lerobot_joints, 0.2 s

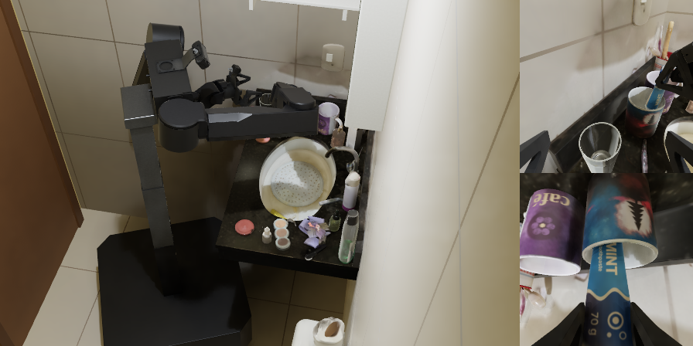R joints -83 1 114 -89 75 42 -14, 587 149 154, 50 49 -72, -71 71 -1, 35. L joints -16 -22 -35 131 -13 54 -38, 417 220 190, 95 24 -20, 24 -97 0, 95. Torso joints 0. Base. Camera 45 -1542 1755, 15 65 -75, 98 -22 0
{"right_j1.pos": -83.3, "right_j2.pos": 0.9, "right_j3.pos": 113.7, "right_j4.pos": -89.3, "right_j5.pos": 75.1, "right_j6.pos": 41.9, "right_j7.pos": -13.9, "right_grip.pos": 35, "left_j1.pos": -15.9, "left_j2.pos": -22.4, "left_j3.pos": -35.2, "left_j4.pos": 131.3, "left_j5.pos": -13.0, "left_j6.pos": 53.7, "left_j7.pos": -37.7, "left_grip.pos": 95, "t1.pos": 0.0, "forward.pos": 0.0, "left.pos": 0.0, "turn_left.pos": 0.0}

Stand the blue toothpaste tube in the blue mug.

{"right_j1.pos": -82.6, "right_j2.pos": 0.9, "right_j3.pos": 114.1, "right_j4.pos": -88.4, "right_j5.pos": 75.6, "right_j6.pos": 41.5, "right_j7.pos": -13.1, "right_grip.pos": 24, "left_j1.pos": -15.9, "left_j2.pos": -22.4, "left_j3.pos": -35.2, "left_j4.pos": 131.3, "left_j5.pos": -13.0, "left_j6.pos": 53.7, "left_j7.pos": -37.7, "left_grip.pos": 95, "t1.pos": 0.0, "forward.pos": 0.0, "left.pos": 0.0, "turn_left.pos": 0.0}
